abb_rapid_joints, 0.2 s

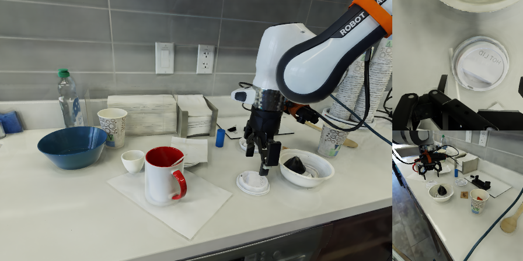R joints -30 9 34 -138 -9 144 -48, 485 43 59, -3 0 -100, -87 50 2, 84. Camera 217 506 395, 67 -60 -44, -64 -77 8
MoveAbsJ [-30.0,8.8,34.3,-138.3,-8.7,144.1,-47.8], vmax, fine, tool0;
g_MoveTo 84.2;

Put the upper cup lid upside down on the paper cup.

MoveAbsJ [-30.4,6.9,34.8,-140.8,-7.2,146.6,-49.1], vmax, fine, tool0;
g_MoveTo 83.9;
